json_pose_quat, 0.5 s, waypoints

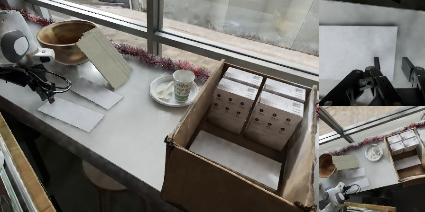R 270 245 21, 2 -6 -100, -37 93 -6, 40. Camera 134 -542 603, 52 53 -68, 73 -69 2
{"arm": {"position": [0.270, 0.245, 0.021], "rotation": [0.006, -0.188, 0.982, -0.032], "gripper": 0.040}}

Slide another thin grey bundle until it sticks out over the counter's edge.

{"arm": {"position": [0.271, 0.246, 0.012], "rotation": [0.004, -0.188, 0.982, -0.027]}}
